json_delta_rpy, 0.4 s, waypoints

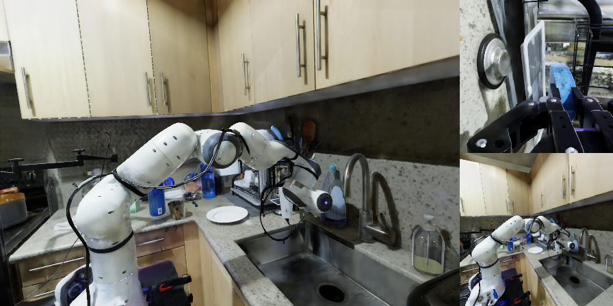R 786 189 266, 31 92 -22, 8 21 98, 12. Camera 36 -669 632, 45 89 -11, 89 -46 -6

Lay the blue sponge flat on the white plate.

{"arm": {"position": {"x": -65.0, "y": -20.4, "z": 6.4}, "rotation": {"roll": -3.2, "pitch": 0.5, "yaw": 1.9}, "grip": 0.00}}
